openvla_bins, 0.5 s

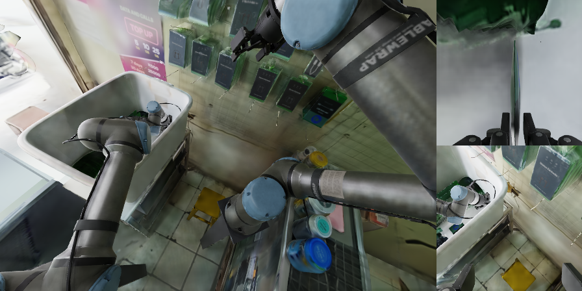R 85 -272 503, -36 13 92, 90 -21 38, 88. L -375 -144 1226, 0 25 97, 44 -87 22, 17. Camera 663, 19 -58 -80

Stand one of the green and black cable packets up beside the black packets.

128 128 128 128 128 128 255 128 128 122 126 127 128 0
